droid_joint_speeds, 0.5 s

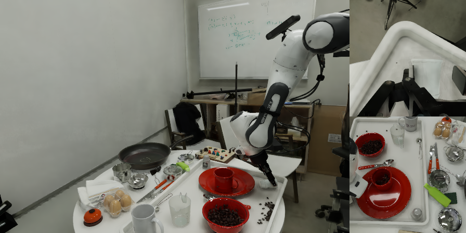R joints -19 45 -5 -114 -23 136 -28, 422 -246 43, -44 -16 -89, -42 90 5, 57. Camera 312 746 607, 50 -83 -26, -86 -50 -5

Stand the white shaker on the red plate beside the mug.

[0.19, 0.36, -0.06, 0.56, 0.00, -0.69, 0.04, 0.37]
